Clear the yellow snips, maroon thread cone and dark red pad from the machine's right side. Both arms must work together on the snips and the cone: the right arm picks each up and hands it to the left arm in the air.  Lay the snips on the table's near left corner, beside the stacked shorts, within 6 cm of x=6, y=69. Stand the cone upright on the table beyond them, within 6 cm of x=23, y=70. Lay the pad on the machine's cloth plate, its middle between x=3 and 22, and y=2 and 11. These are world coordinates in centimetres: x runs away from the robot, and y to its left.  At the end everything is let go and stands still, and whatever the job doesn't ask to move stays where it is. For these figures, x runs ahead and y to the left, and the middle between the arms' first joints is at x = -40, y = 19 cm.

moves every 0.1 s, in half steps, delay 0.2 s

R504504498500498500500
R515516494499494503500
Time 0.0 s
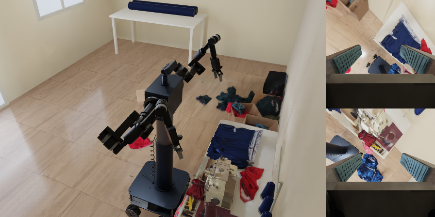C535 R524787532528595488527480406086 L621788761527596490528482406085

R528532490499486507500
R542550486496478510500
R549568483495472513500
R553588482495468515500
R555606481495464515500
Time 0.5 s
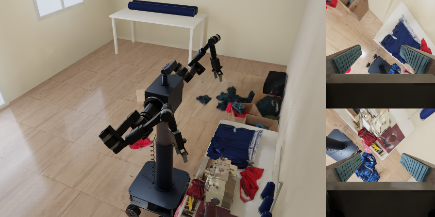C535 R531795530525596490541480411086 L621788761527596490528482406085

R553622482496460517500
R546638485496456517500
R535652490498454516500
R522660495499452518500
R510664502499452518500
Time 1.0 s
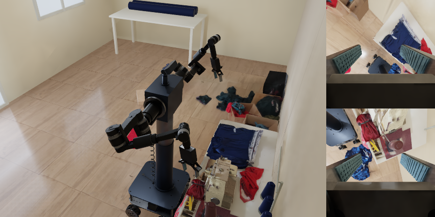C535 R545824525516599494574484435086 L621788761527596490528482406085

R498662510500454515500
R486654513502456514500
R477642516503460512500
R474624520502464510500
R471602519501470508500
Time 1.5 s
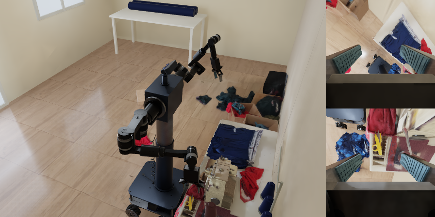C535 R546864526505600498596495473086 L621788761527596490528482406085

R477576516502480506500
R483544511502488504500
R492518506
R499506503
hold
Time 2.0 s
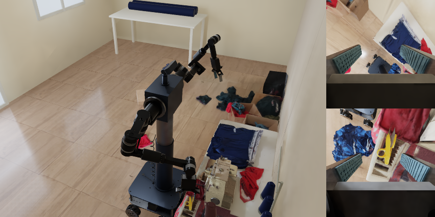C535 R541883529500600500600500493086 L621788761527596490528482406085

hold
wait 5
R502504499501500502493
R502510499501500502493
R504516498501500502486
R507522497501500502486
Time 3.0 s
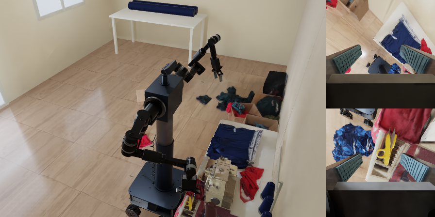C535 R541885529500600500600500493082 L621788761527596490528482406085

R508524499501498502490
R508524499
R506524498
R506526498
R504524500
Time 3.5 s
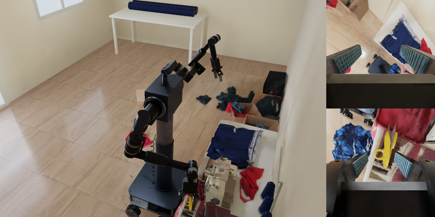C535 R543890528498600501600502494064 L621788761527596490528482406085

R501524502
R498514501
R498512501
R500514500
R500512500
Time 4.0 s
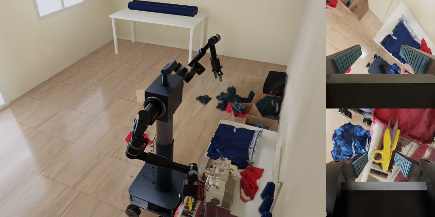C535 R543896528498600501600502494064 L621788761527596490528482406085

R500508500
R500504500499500503493
R501502502499500503493
R501500502500500500486
R500500500500500500486
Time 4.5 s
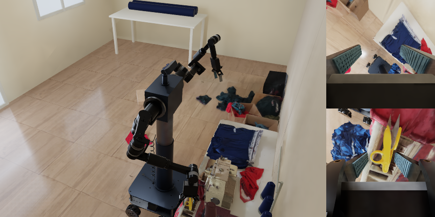C535 R544898528498600500600502494060 L621788761527596490528482406085

R500500500500500500486
R500500500500500500486
R498500501500500500486
R498500501500500500493
R499500498500500500493
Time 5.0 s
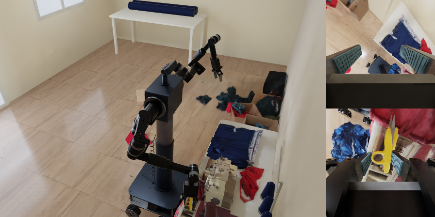C535 R544898528498600500600502494047 L621788761527596490528482406085

R500488500500500500493
R500478500
R500484500
R500482500
R500474500
